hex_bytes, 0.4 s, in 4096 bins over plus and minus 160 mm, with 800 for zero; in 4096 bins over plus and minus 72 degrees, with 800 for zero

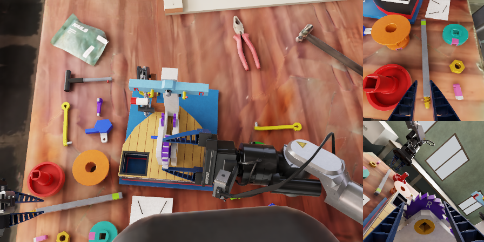R -29 626 168, -100 0 8, 5 -76 64, 71. L -347 733 67, 70 71 12, 16 1 -99, 23. Camera 775, 0 93 37, 100 0 0

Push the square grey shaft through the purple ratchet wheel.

7A57F9802800800800701800800800800800800C8D
